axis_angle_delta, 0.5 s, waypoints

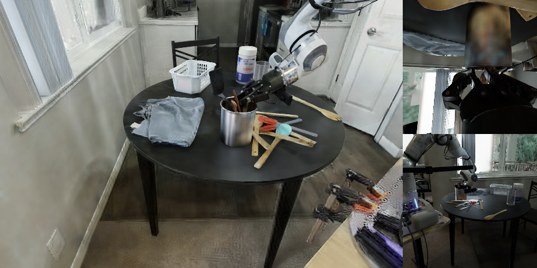R 620 29 168, 36 82 -45, -93 37 -6, 31. Camera 70 647 551, 65 -51 -56, -61 -79 1

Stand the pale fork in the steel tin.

position: 0.4 -6.4 3.1; rotation: -0.77 0.59 -0.26 22.5; gripper: 3.0
